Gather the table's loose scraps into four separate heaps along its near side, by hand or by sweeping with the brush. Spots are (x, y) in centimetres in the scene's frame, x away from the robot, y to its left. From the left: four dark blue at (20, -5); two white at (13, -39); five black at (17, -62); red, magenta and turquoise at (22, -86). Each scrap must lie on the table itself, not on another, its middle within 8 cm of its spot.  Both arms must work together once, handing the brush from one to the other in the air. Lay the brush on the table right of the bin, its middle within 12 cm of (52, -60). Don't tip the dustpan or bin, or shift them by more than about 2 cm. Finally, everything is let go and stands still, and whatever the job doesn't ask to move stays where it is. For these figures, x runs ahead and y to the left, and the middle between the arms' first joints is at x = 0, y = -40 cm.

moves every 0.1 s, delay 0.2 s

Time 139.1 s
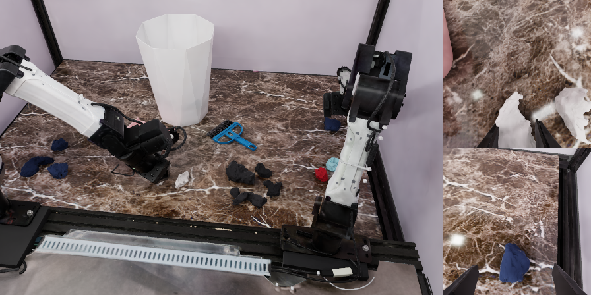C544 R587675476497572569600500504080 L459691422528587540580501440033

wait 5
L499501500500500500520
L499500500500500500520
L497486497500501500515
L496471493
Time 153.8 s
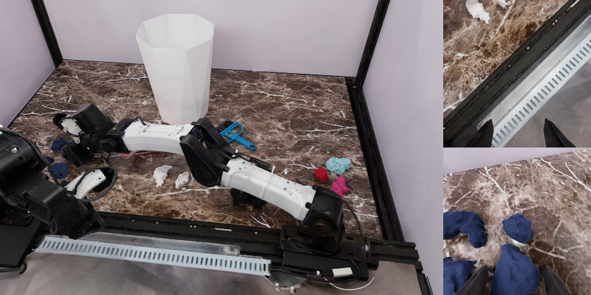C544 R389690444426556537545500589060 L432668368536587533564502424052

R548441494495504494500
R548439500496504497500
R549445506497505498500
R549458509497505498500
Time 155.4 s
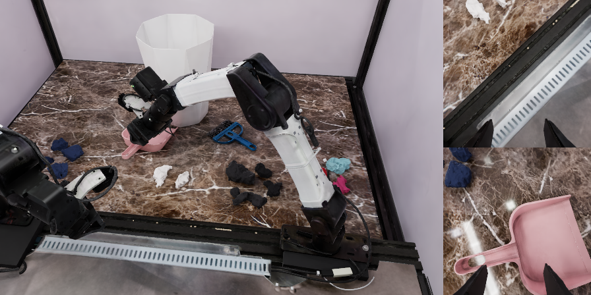C544 R443678447451581531556502583060 L432668368536587533564502424052

R554491498495501493500
R555492498495501493500
R555494496494501493500
R555494496494501492500
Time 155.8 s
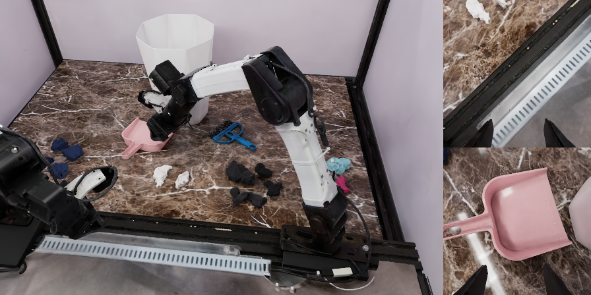C544 R457677449458586529559502581060 L432668368536587533564502424052

R555494496494501492500
R555495495494501492500
R556496493493501492500
R556496493493501492500
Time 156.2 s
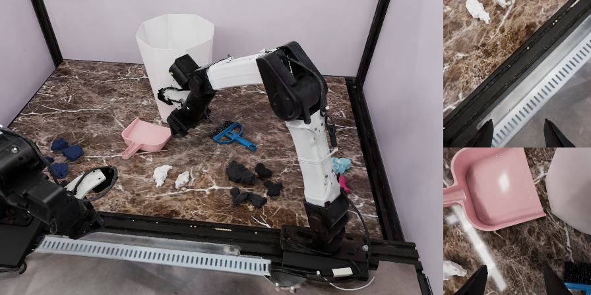C544 R471677451465590526561502579060 L432668368536587533564502424052

R555496492493501492500
R556497492493501492500
R556498490493501492500
R555498490493501492500
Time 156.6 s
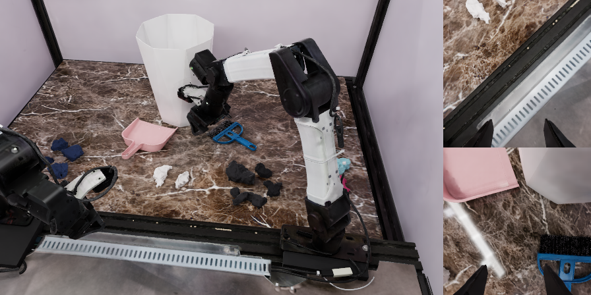C544 R486677454472594522564501577060 L432668368536587533564502424052

R551497489493500492500
R545497489493500493500
R539497488494499493500
R528496487495499495500
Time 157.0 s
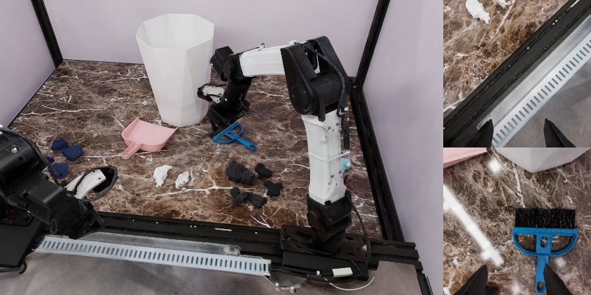C544 R500678455479596518566500575060 L432668368536587533564502424052

R524495488496499496500
R522494489497500496500
R523493491498500496500
R522493491498501497500
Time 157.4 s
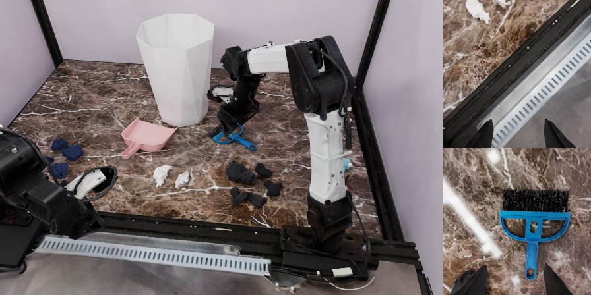C544 R507679455483598514566501575060 L432668368536587533564502424052

R520493491498501497500
R519493491498501497500
R519493491498500497500
R519493491498500497500
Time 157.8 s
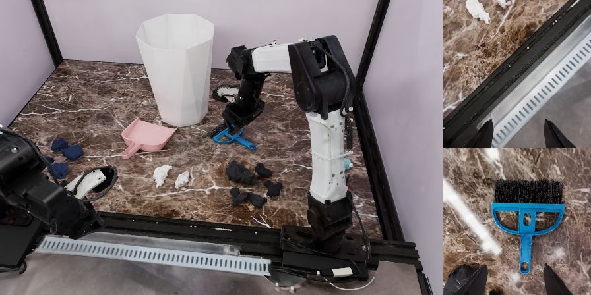C544 R511679455485598512566501575060 L432668368536587533564502424052

R516493491499500497500
R512492491
R509492490
R509492490
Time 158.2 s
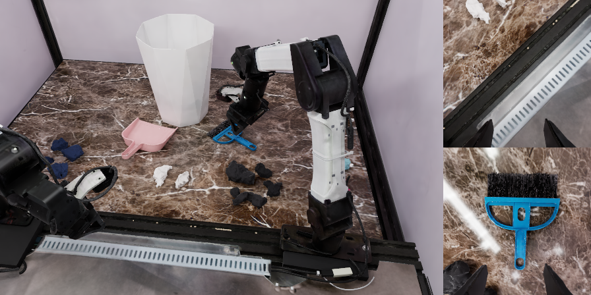C544 R514679456486598512567501575060 L432668368536587533564502424052

R508492490
R508492490
R507494491
R506498492
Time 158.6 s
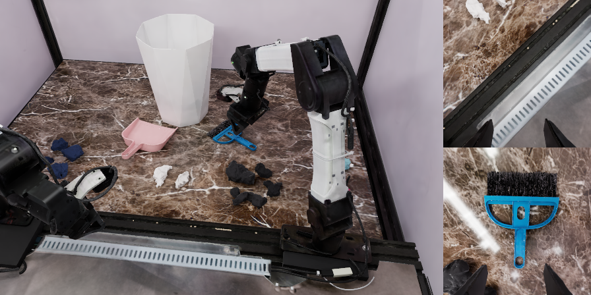C544 R514678455486598512566500575060 L432668368536587533564502424052

R504503495
R503505497
R501503499
R500502501
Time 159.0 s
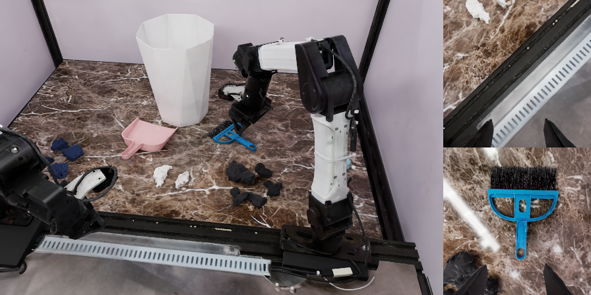C544 R516676453487598512566500575060 L432668368536587533564502424052

R500502501
R499502501
R499502501
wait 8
R496513508499501499487
R493522514499501499487
R491528519499502499491
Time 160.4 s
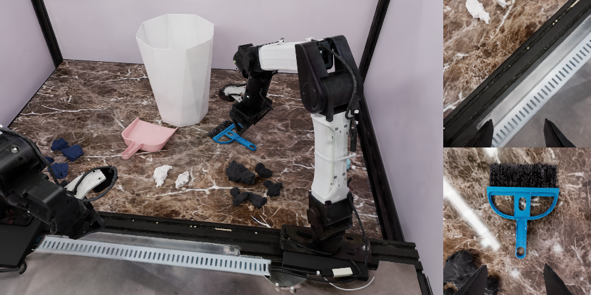C544 R516676453487599511567500575059 L432668368536587533564502424052

R490516521
R490507521505501502500
R490503519507501503500
R491505517506501503500
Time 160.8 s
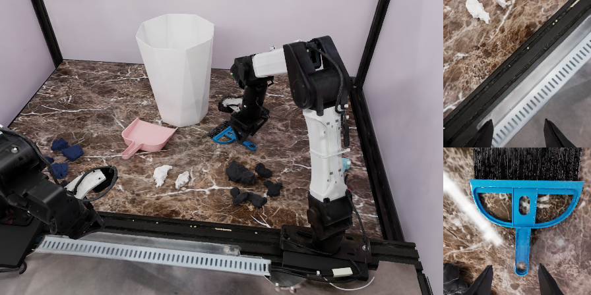C544 R516687453491600504567503574049 L432668368536587533564502424052

R492509514505502502500
R494510510504502502500
R495509508503502501500
R495509506503501501500
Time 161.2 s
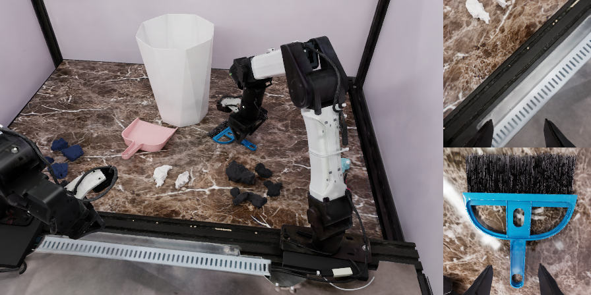C544 R515689456490599507567502574049 L432668368536587533564502424052

R496510506
R496511505
R497508504
R496505504
